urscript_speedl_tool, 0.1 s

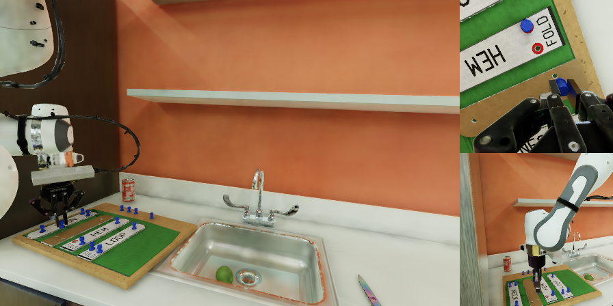R -496 337 640, 3 100 0, -70 2 -72, 12. Camera 532, 1 16 99, 100 -5 0

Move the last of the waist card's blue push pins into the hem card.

speedl(in_tool([0.097, -0.050, -0.006, 0.00, -0.06, 0.00]), a=5)
rq_move(255)
